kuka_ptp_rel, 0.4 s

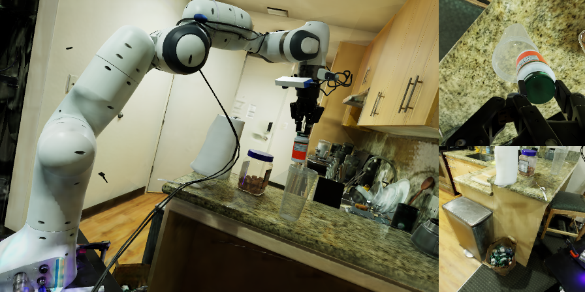R joints -16 22 4 -61 -3 95 2, 685 -163 319, 21 -7 -97, 27 96 -1, 38. Camera -211 -669 341, 71 69 -15, 70 -66 26

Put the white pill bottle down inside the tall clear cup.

PTP_REL {A1 -0.78, A2 1.89, A3 -0.18, A4 2.92, A5 0.17, A6 -1.03, A7 -1.01}
GRIP(0.0)
